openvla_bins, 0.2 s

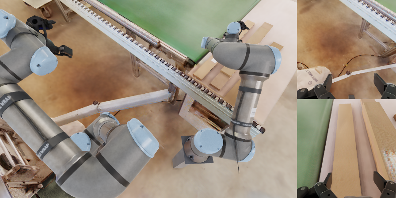R 673 -463 1250, 45 -5 89, 73 60 -33, 87. L -407 -197 724, -2 2 100, 100 -6 2, 88. Camera 962, -1 -48 -88

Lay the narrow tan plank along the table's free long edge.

128 128 128 128 128 128 255 128 128 128 128 128 128 255
